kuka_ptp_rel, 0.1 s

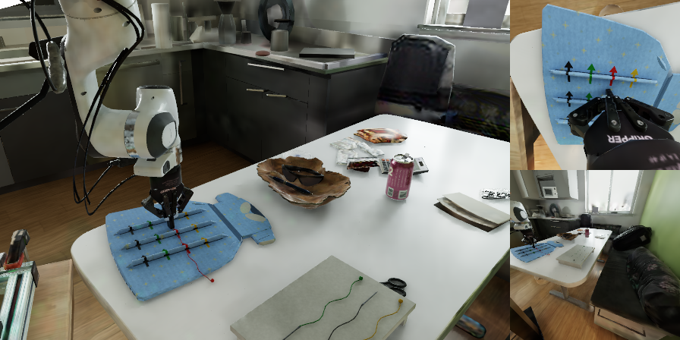R joints 21 28 17 -134 -25 161 137, 372 335 24, 0 0 -100, 97 23 0, 1. Camera 277 -510 572, 32 84 -44, 93 -36 0

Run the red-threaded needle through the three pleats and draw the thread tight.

PTP_REL {A1 -0.39, A2 -0.29, A3 0.06, A4 -0.44, A5 -0.02, A6 0.15, A7 -0.27}
GRIP(0.2)
